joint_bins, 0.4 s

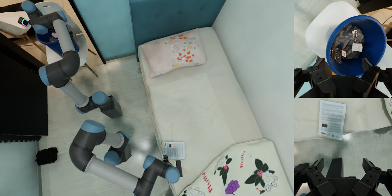R joints -220 -105 112 -96 -90 -30, 375 -388 303, 0 0 -100, -17 -98 0, 85. L joints -81 -74 72 -106 -86 -123, -257 897 395, -12 28 -95, -66 69 29, 82. Camera 296 -181 1401, 7 26 -96, 96 -27 0

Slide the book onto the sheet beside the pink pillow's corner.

128 128 128 128 128 128 255 124 112 140 126 131 124 246
